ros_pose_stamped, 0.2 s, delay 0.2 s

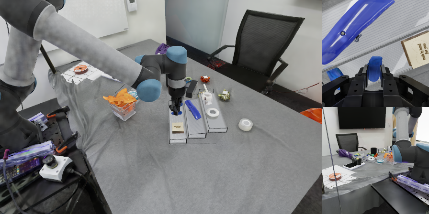R 639 -276 51, 0 0 -100, -86 -51 0, 18. Camera 264 -727 611, 40 62 -67, 81 -58 -6
pose: {position: {x: 0.6390, y: -0.2764, z: 0.0512}, orientation: {x: 0.869, y: -0.495, z: 0.003, w: 0.000}}
gripper: {position: 0.0182}

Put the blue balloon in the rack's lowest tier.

pose: {position: {x: 0.6388, y: -0.2751, z: 0.0442}, orientation: {x: 0.868, y: -0.496, z: 0.001, w: 0.000}}
gripper: {position: 0.0000}
